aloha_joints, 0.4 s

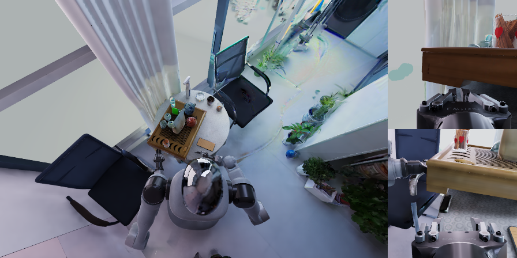R joints -83 62 14 111 -2 -2 -53, 246 29 28, 20 89 -41, 98 -22 1, 53. L joints 110 -73 -29 -104 -14 -35 -17, 297 325 45, 98 18 -7, 18 -98 0, 11. Camera 20 33 1278, 35 1 -94, 5 -100 1
[1.923, -1.270, -0.499, -1.823, -0.246, -0.616, -0.290, 0.10, -1.451, 1.081, 0.251, 1.945, -0.030, -0.040, -0.922, 0.53]

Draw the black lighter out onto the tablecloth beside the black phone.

[1.923, -1.270, -0.499, -1.823, -0.246, -0.616, -0.290, 0.11, -1.479, 1.120, 0.221, 1.955, -0.079, -0.035, -0.909, 0.50]
